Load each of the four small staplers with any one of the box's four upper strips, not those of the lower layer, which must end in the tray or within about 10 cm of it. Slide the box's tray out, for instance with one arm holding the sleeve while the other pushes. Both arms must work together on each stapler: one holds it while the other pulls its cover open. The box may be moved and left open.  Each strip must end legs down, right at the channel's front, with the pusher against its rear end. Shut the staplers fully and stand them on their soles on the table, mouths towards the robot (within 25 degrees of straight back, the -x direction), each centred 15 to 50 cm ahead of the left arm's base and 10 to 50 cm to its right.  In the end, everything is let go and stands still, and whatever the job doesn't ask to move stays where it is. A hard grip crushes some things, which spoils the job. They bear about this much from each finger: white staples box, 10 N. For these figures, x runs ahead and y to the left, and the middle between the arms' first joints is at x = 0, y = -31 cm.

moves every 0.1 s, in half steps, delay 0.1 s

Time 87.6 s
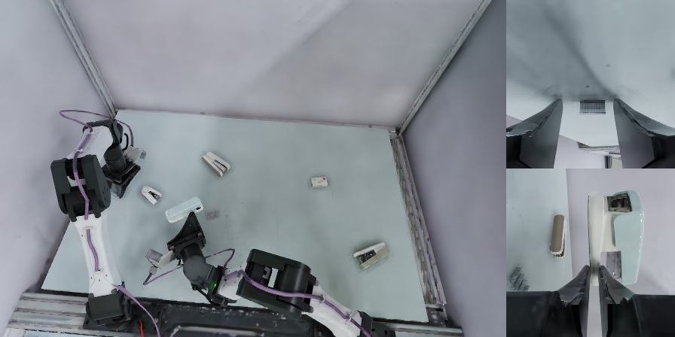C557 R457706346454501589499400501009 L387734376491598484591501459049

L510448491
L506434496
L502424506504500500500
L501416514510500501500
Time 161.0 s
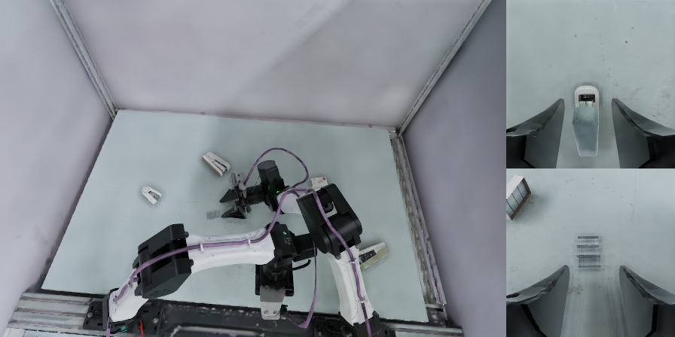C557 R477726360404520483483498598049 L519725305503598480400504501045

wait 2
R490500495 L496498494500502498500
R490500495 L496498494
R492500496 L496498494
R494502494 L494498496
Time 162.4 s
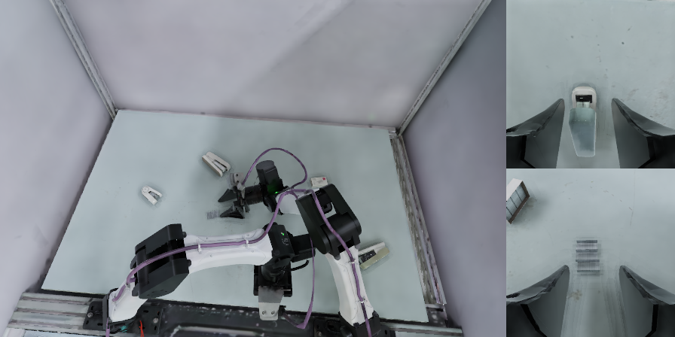C557 R476726360403520484483497598049 L518725305504598480400505501045

R502504498 L500504500
R502504498 L500504500
R502504498 L500504500
L500504500
L500504500
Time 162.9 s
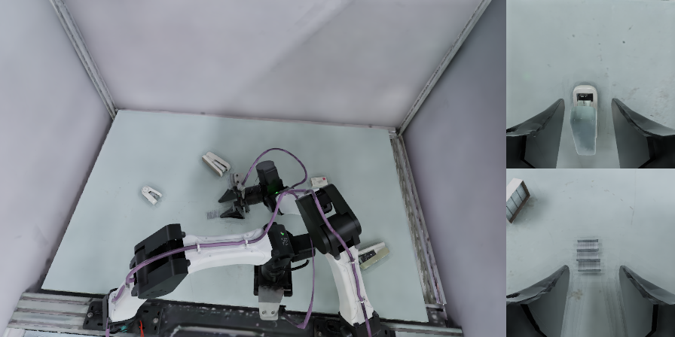C557 R476726360403520484483497599049 L518724305505598480400505501045

L498504498
L498504498
L500504500
hold
L500504500
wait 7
L496506502
L492506504500498498500
L488504493500500498500
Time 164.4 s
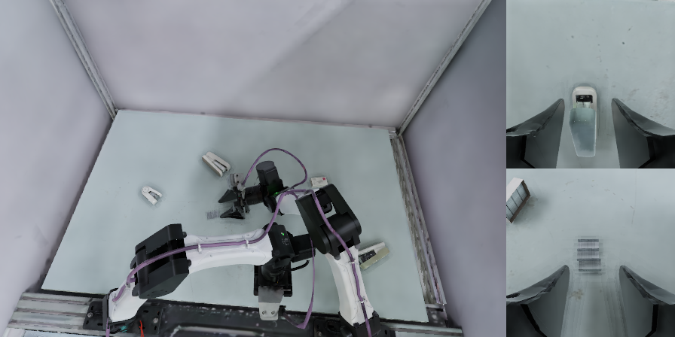C557 R476726360403520484483498599049 L518725305504598480400504501045

L481502481500504500500
L469490474
L465472474502504496500
L459456474502504494500
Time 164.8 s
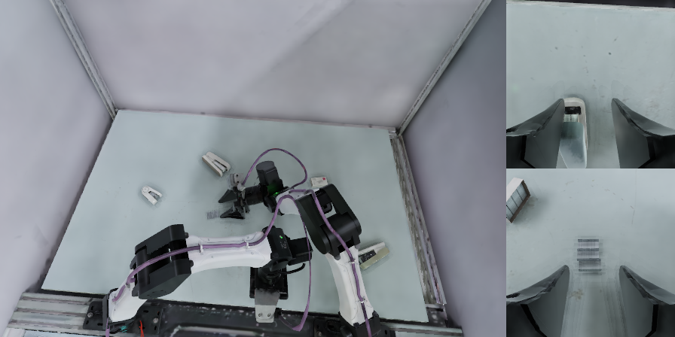C557 R476726360403520484483498599049 L514728303500598479400500502045

L461444480504502492500
L449438481502500494500
L431438478
L406434473502494502478
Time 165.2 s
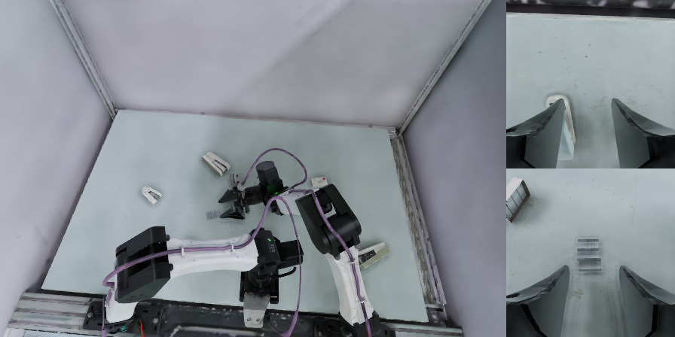C557 R476726360403520484483498599049 L508723301502598480400502503045

L390426472504488504478
L387430478506476506484
L389440484508468506500
L405460491508468508500
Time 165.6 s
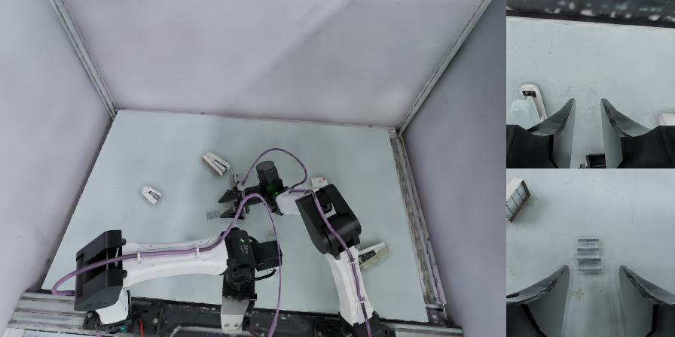C557 R476726360403520484483498599049 L494713297503598481400503498024

L412476499511460509500
L418486504513454509500
L420494508515446509500
L425496512515442509500
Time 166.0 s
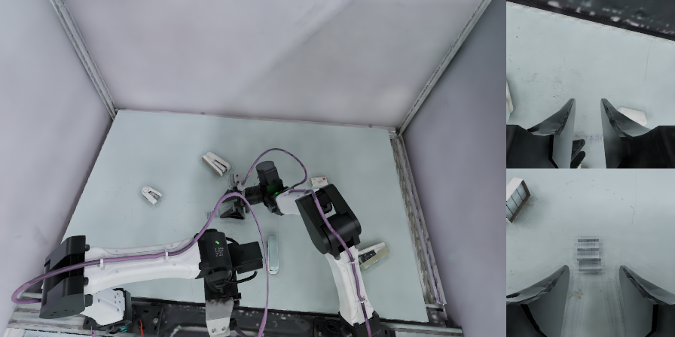C557 R476726360403520484483498599049 L483709296503599485402500480024

L433498516516438507500
L437502517514438507500
L439506519514436505500
L445504523516436503500
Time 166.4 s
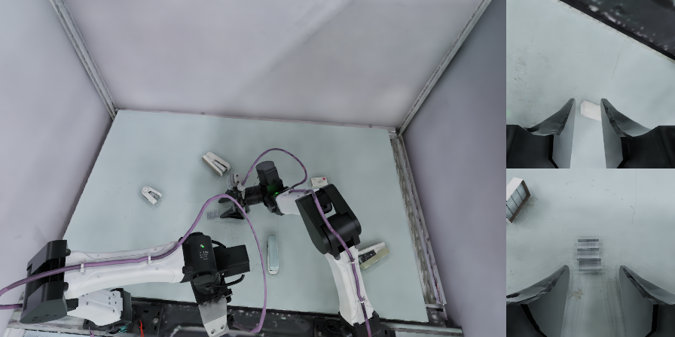C557 R476726360403520484483498599049 L474709297502600490410497456024

L449504529516434501500
L456502530516436499500
L458504532516434499500
L460504532516436499500
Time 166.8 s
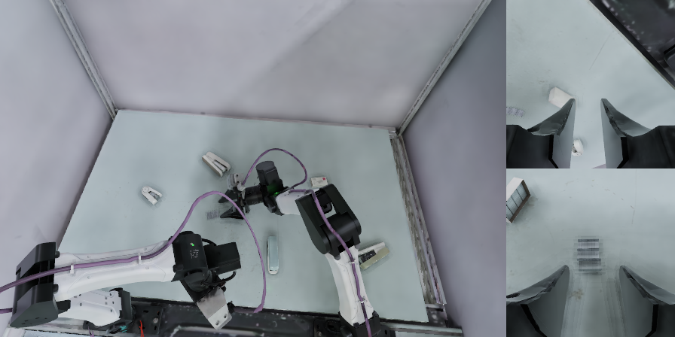C557 R476726360403520484483498599049 L467709299500600496426497433024

L464504534518436497500
L466504534518436497500
L468504536518436495500
L470504536518436495500
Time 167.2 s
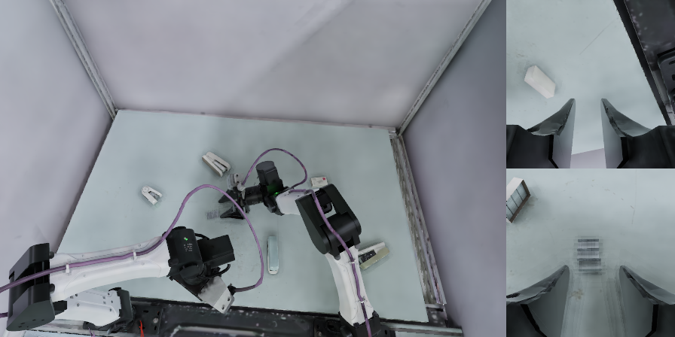C557 R476726360403520484483498599049 L462710303499600501448500415024

L470506538518436495500
L472506538518436495500
L472506540518436495500
L474504539518436495500
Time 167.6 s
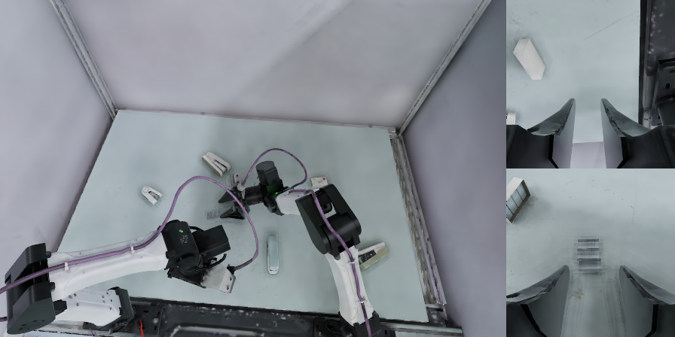C557 R476726360403520484483498599049 L458711307498600505474504404024

L474504539518438495500
L474504539518438497500
L474506539518438497500
L474508539518436497500
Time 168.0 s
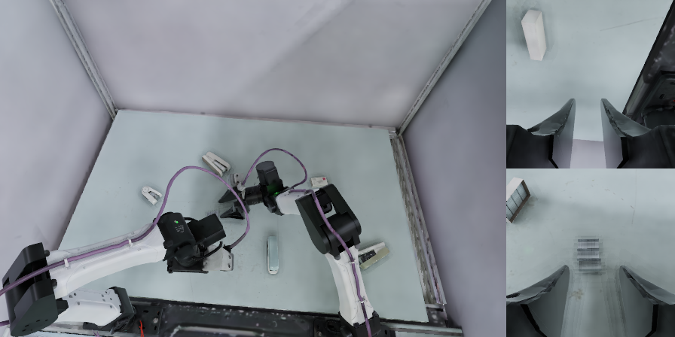C557 R476726360403520484483498599049 L455711312497600509502509400024

L474510539518436497500
L474510539518436499500
L472512540518438499500
L472510540518438499500
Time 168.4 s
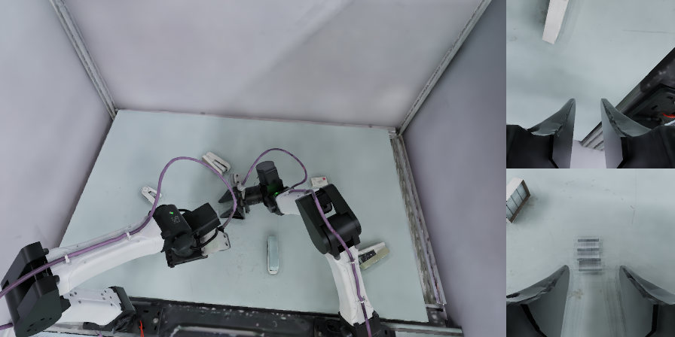C557 R476726360403520484483498599049 L451711316494599513530514406024

L472510542520438499500
L472510542520436499500
L474510543520436499500
L472508544520436499500
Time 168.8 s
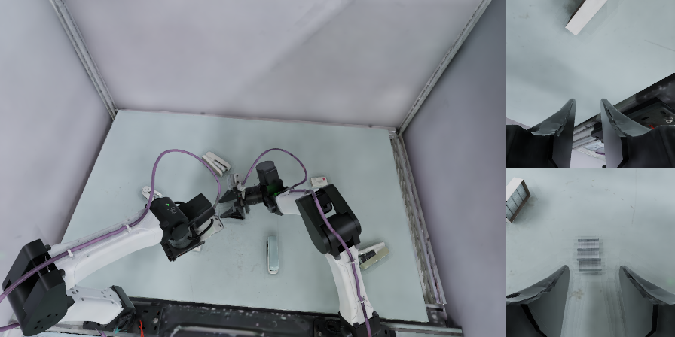C557 R476726360403520484483498599049 L448712320491598515555518419024

L474506545522438499500
L474504545524438499500
L477502547526438497500
L475502549526436497500
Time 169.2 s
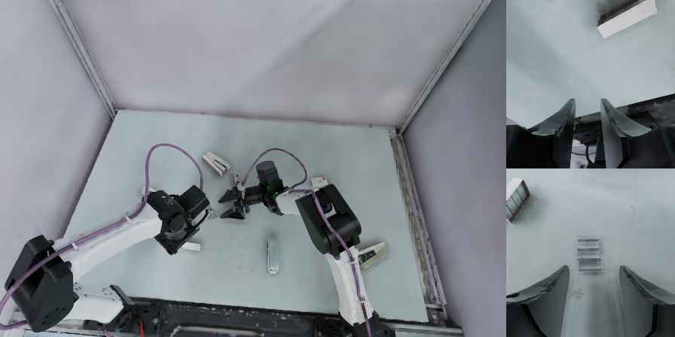C557 R476726360403520484483498599049 L444714324486598517576522438024

L475502551526436499500
L475502553526436499500
L477500555528438498500
L477494559532438498500
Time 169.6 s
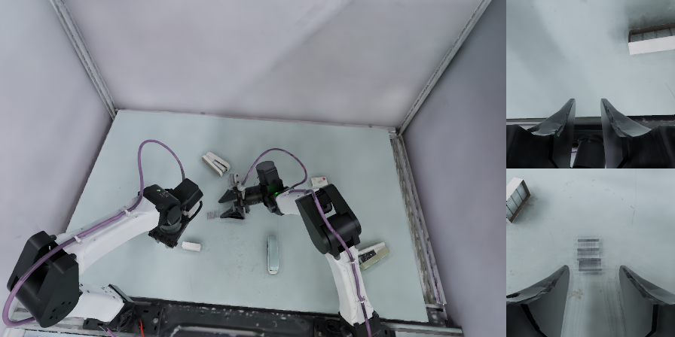C557 R476726360403520484483498599049 L440715328481597517590524463024

L477492563534438498500
L477494565534438500500
L477494565532440500500
L479494561530446500500
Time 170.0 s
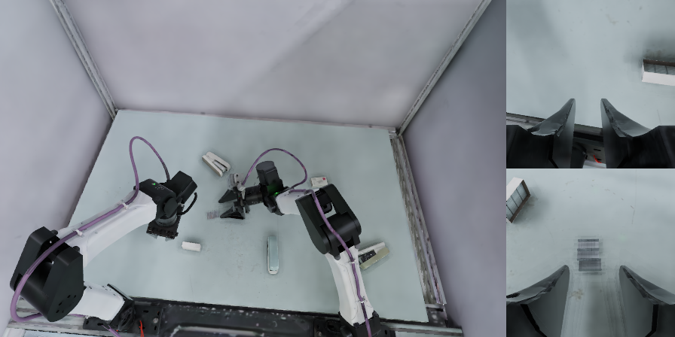C557 R476726360403520484483498599049 L437716333477595519596525491024

L481492557528454500500
L484490547524466501500
L486490545522472503500
L486492543520476503500
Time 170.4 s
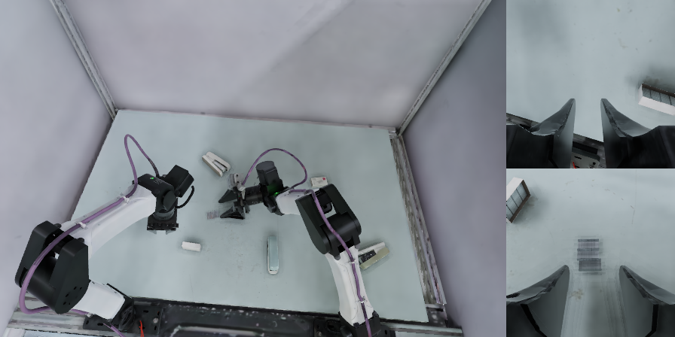C557 R476726360403520484483498599049 L436716337474594520596525510024

L484492545520474503500
L480492545520474503500
L480490543520476505500
L484490539518482505500
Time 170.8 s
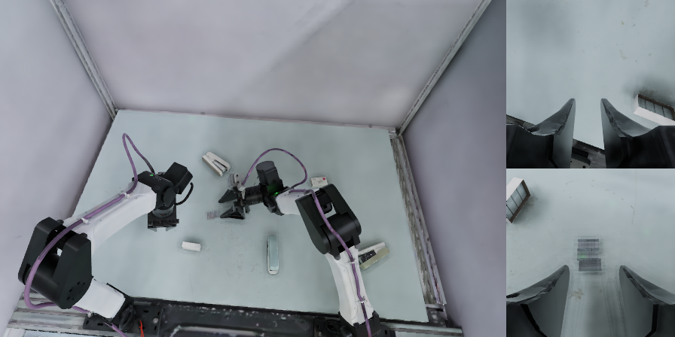C557 R476726360403520484483498599049 L435717339472594520595524520024

L488490535518486505500
L488490531516490505500
L488490529516492505500
L487490527514492505500
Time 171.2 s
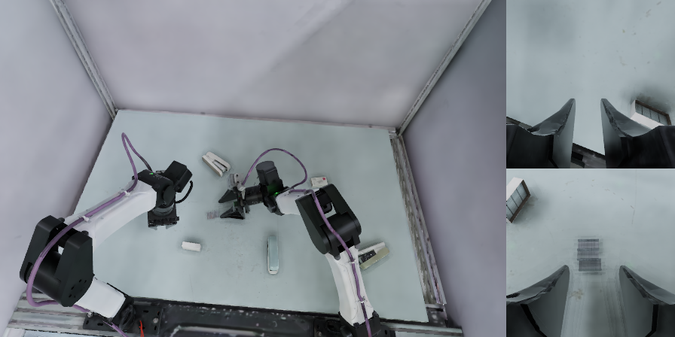C557 R476726360403520484483498599049 L435717340471593521594524524024

L487490527514492505500
L489490523512494503500
L493492518510496503500
L497494510506498502500
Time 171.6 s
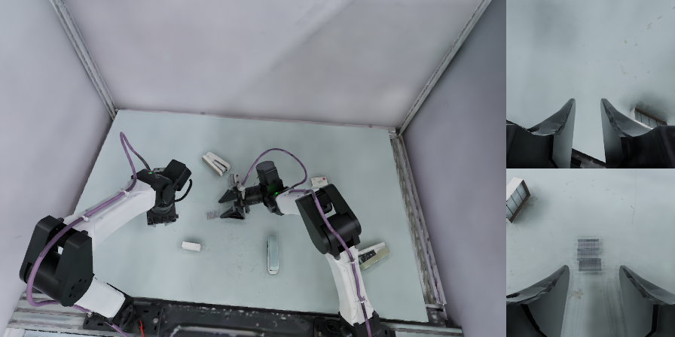C557 R476726360403520484483498599049 L433716343469592524593525527024

L500496504
hold
hold
hold
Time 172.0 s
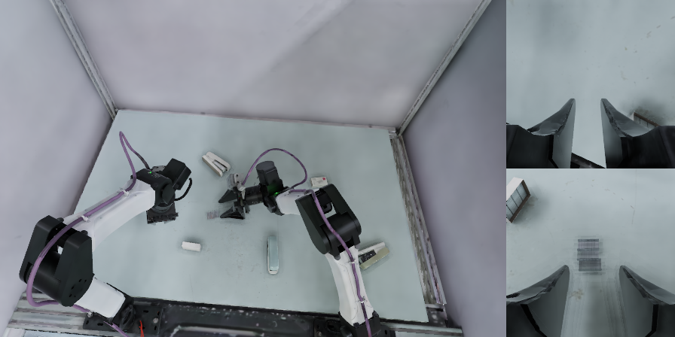C557 R476726360403520484483498599049 L433716344468591526593525529024

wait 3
L497500514506486498500
L492500530512470497500
L488502547518456495500
L483508555520448497500
L483514557522446499500
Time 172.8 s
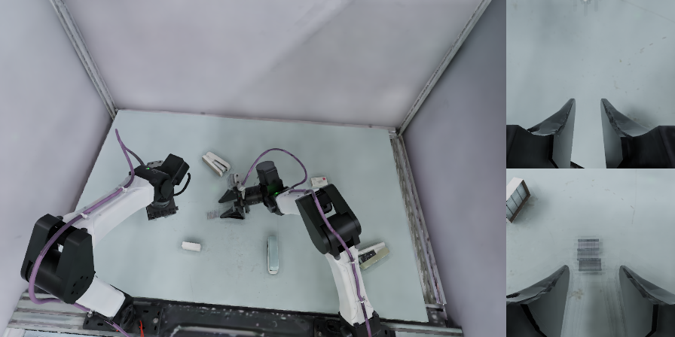C557 R476726360403520484483498599049 L432714348467590527589520541024

L485516559524444499500
L485514563526444499500
L486512567528444498500
L484512569528444498500
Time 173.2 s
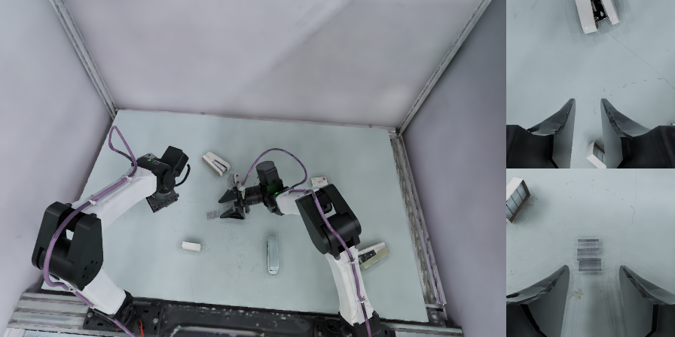C557 R476726360403520484483498599049 L431715357461588528575513564024

L483514565528446498500
L487514549522458499500
L486514539520464499500
L488514535516470501500
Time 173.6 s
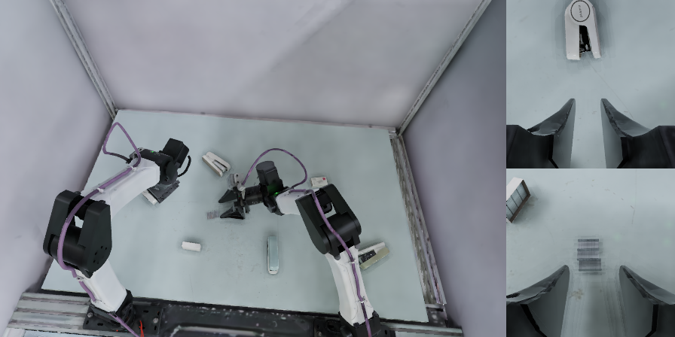C557 R476726360403520484483498599049 L430716366457585529559502581024

L488514535516472501500
L486516533512476501500
L487520521508482502500
L487522515504486504500
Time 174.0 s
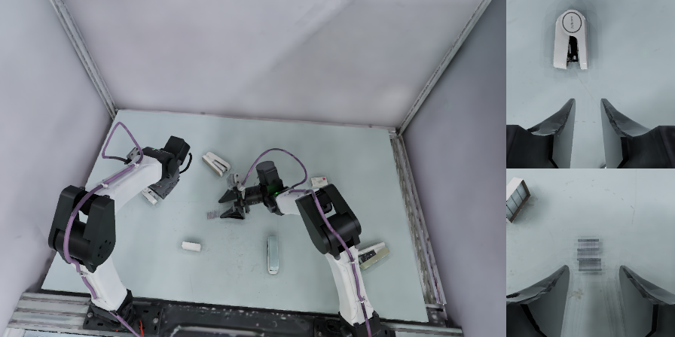C557 R476726360403520484483498599049 L430717370454584530549495587024

L489526511502490504500
L488528509500492504500
L490528509500494504500
L488522505500496504500
